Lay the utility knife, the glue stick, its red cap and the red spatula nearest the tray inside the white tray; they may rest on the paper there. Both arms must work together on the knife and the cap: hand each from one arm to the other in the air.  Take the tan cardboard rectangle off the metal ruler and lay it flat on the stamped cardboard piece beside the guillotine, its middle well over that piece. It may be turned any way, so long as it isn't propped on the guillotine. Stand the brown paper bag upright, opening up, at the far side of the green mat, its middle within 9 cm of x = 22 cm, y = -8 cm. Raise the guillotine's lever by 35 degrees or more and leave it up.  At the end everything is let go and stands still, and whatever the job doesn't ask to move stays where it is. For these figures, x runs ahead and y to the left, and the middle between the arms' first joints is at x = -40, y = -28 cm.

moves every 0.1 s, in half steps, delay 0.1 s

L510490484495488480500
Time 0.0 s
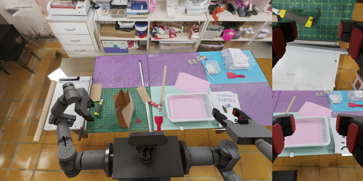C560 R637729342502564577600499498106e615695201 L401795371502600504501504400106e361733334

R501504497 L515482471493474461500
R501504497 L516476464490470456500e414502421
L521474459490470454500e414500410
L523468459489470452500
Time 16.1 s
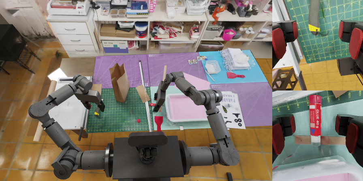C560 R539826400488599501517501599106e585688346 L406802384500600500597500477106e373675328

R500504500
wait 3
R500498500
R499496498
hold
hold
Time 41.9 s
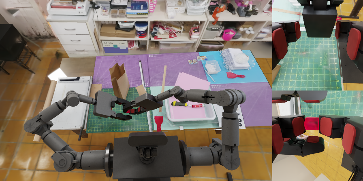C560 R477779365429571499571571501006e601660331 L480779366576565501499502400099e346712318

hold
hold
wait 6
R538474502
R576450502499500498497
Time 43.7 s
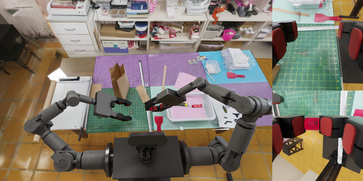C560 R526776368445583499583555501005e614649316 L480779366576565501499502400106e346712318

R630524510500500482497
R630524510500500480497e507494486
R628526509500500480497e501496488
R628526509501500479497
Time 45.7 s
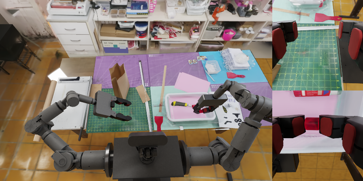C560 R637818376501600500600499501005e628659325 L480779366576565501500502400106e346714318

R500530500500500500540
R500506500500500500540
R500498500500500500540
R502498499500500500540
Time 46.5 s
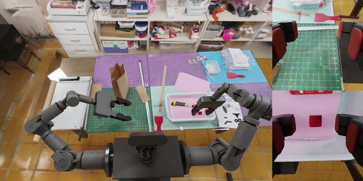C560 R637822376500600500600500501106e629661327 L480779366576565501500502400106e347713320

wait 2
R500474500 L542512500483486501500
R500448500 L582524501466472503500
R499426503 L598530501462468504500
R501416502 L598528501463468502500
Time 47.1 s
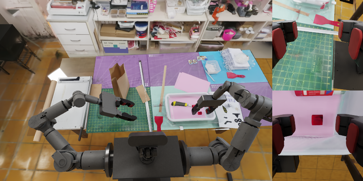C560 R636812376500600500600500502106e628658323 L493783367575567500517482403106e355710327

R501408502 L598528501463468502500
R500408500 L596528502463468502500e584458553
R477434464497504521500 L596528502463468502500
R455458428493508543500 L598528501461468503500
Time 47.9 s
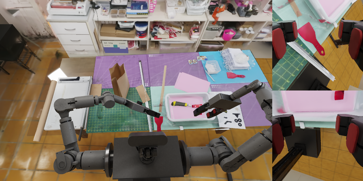C560 R624790357457590496590542495106e653659302 L534796368573569498557438446106e393700345

R449498438502506552500 L598530496461468503500
R449506442502508552500 L597530495461468503500
R448514445504510551500 L578538497468474502500
R448518449508510551500 L559546494477482502500
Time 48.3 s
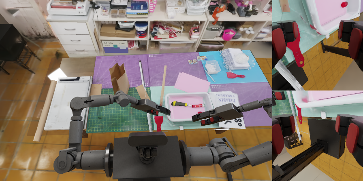C560 R615790346430572500571570492106e671673292 L551801368572569497566429474106e411702347

R447524452512514550500 L531558495487490501500
R446528455511518548500 L511562499
R439532455513522547500 L502538499
R437536454514524544500 L500510500
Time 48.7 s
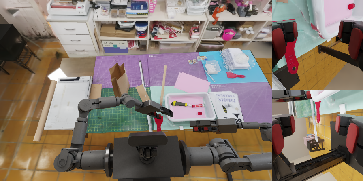C560 R603797334409538517538592494106e684702275 L556814368572570495569429485106e419709348

R435540455515528542500
R431542455516532539500
R428544454513536532500
R427542457511540528500
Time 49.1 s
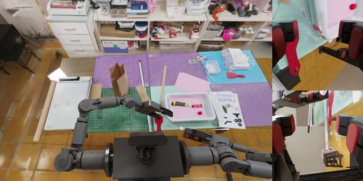C560 R588806325409510540511599499106e682730259 L557813368572569496568429485106e419710348

R425544458508542523500
R421540459507544519500
R421542458503546512500
R419542458499548507500
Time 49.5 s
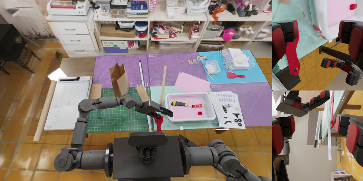C560 R575814317423497564499600504106e668749239 L557813368572569496568428485106e419710348

R416542457494548501500
R415540460492548497500
R451524476495528498500
R488502497498508501500
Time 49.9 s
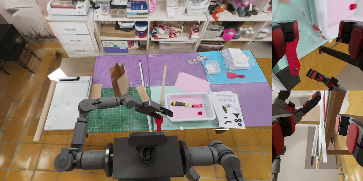C560 R558822307447500585500600500106e642759220 L557813368572569496568428485106e419710348

R504500503
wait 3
L500502500
L502504499
L502504499
L500504500
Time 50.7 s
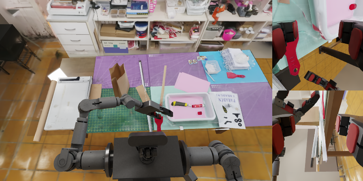C560 R557823307449500586499600499106e638759218 L557813368572569496568428485106e419710348

L500506500
L500506500
L500504500
L500504500
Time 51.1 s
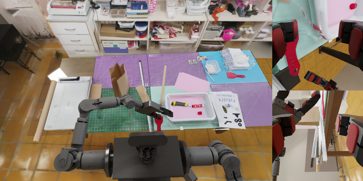C560 R557823307449500586499600499106e638759218 L557814368572569495568428485106e419711348

L500506500
L500506500
L500506500
L500506500
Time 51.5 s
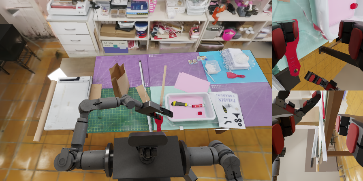C560 R557823307449500586499600499106e638759218 L557815368572569495568428485106e419711348

hold
L500502500
L501504502
L500506500
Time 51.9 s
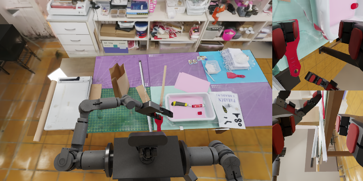C560 R557823307449500586499600499106e638759218 L557816368572569495568428485106e420712348

L500506500
L500500500
L500500500
hold
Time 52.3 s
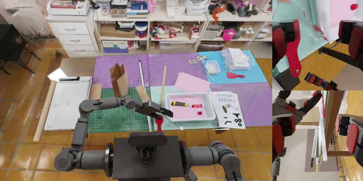C560 R557823307449500586499600499106e638759218 L558816368572569496568428486106e420712348

hold
L500504500
L500504500
L499502487
L497502475
L495500469
L495500469
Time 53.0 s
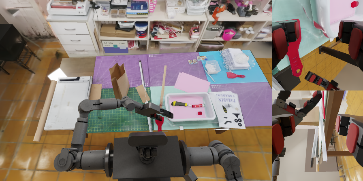C560 R557823307449500586499600499106e638759218 L557816364572569496568428485106e420710348

L495500471
L496498473
L495500471
L495500471
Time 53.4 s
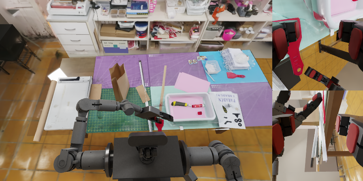C560 R557823307449500586499600499106e638759218 L556816357572569496568428484106e420705347

L497500484
hold
hold
hold
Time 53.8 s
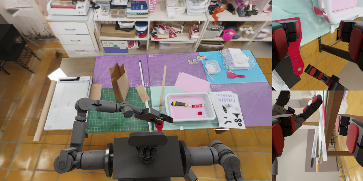C560 R557823307449500586499600499106e638760219 L556816356572569496568428484106e420703347

R485514529
R472528559
R467526571
R466524569
R465518563
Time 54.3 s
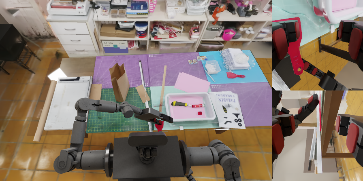C560 R551828320448500586500600500106e635765221 L556816356572569496568428484106e420703347

R467512562
R473506550
R476502542
R487502524500500500460
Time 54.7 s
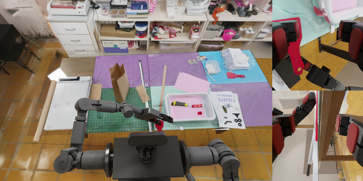C560 R545830331448500586500600499106e633769224 L556816356572569496568428484106e420703347

R495500509500500500460
R498500501500500500460
R499500503500500500460
R496500502500500500478
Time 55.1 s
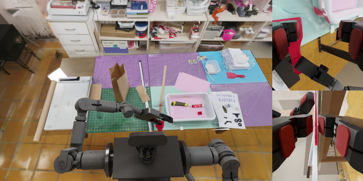C560 R544830333449500586499600499022e632770225 L556816356572569496568428485106e420703347

R497498504500500500478
hold
R496500502
R496500502
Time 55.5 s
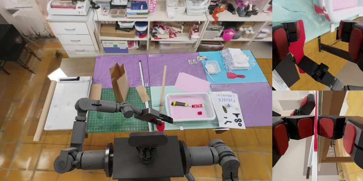C560 R545830334449501586500600499001e632770225 L556817355572569495568428486106e420703347

R499500503
hold
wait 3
L497478504
L490458507
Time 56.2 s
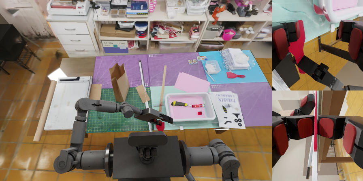C560 R544830334449501586500600499001e632770224 L555816355572569495568428485106e418701347

R500484496 L465444519
R502466490 L441438530
R506450489 L424444531509504496500
R509444491 L418452527519510493500
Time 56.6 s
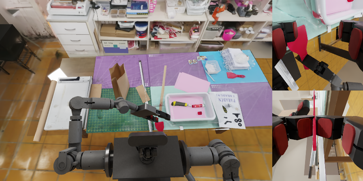C560 R544824332449500586499600499001e635766222 L545803359573568496567428482106e405697346

R511438495 L416464524526516490500
R511434495 L411472522532520487500
R505464496 L409476523535522486500
R501494497 L408480516540522486500
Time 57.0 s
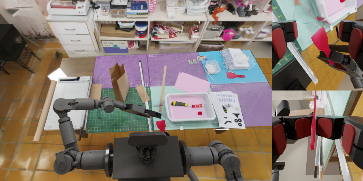C560 R546811331449500586499600500001e639758217 L526798364578563500556430456106e381702341

L407482514540522486500
L410482515539524484500
L407488514537524485500
L409484514537524485500
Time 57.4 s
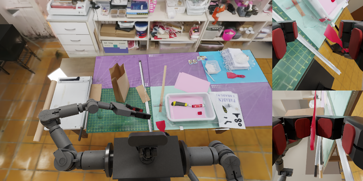C560 R545812331449500586499600499001e639757217 L507793367585553503538444427106e357719329

L408484510537524485500
L408484510537522485500
L409484509537524485500
L411484508537524485500
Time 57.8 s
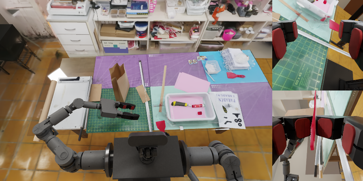C560 R545812331449500586499600499001e639757217 L490791370590544502520463409106e347731317

L409480509537524485500
L409480509537524485500
L413480507537526485500
L413480507539526484500
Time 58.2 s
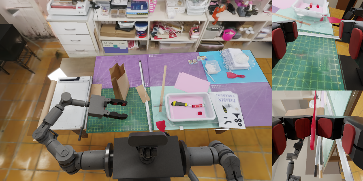C560 R545812331449500586499600499001e639757217 L467787373594534495497493400106e346737313

L453486504522514490500
L492494497
hold
hold
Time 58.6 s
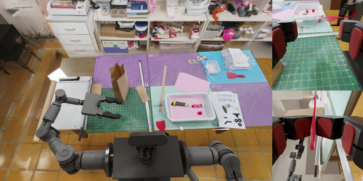C560 R545812331449500586499600499001e639757217 L461785374595531493491504400106e348739315

hold
hold
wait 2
R524480500512494483499
R548462500522488468499
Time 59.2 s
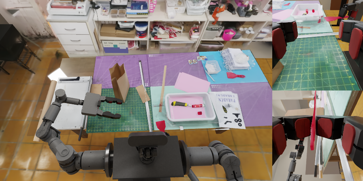C560 R547811331447500585504600503001e643755218 L461785374595531493491503400106e348739315

R558456502527486463499
R555458501526486461500
R554460501528486460500
R552462502526484461500
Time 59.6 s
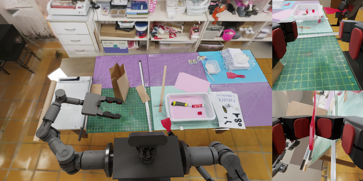C560 R559803332440500580527594521001e654746220 L461785374595531493491503400106e348739315

R553462504526484461499
R552464507526484461499
R549470510526482461499
R546472514525482464499
